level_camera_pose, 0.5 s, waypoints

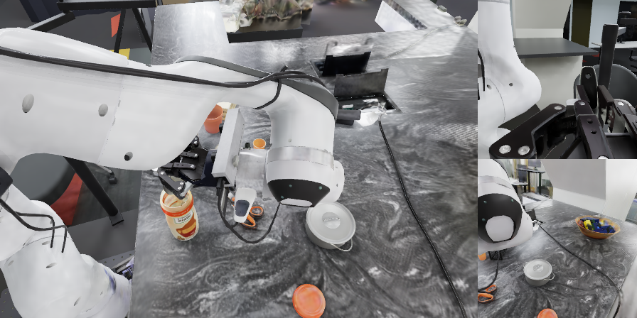R -169 410 325, -99 2 15, 15 -2 99, 16. Camera 697, 0 78 63, 100 0 0
R458602331401502515515498599016

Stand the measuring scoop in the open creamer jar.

R457610331401502516516500599000
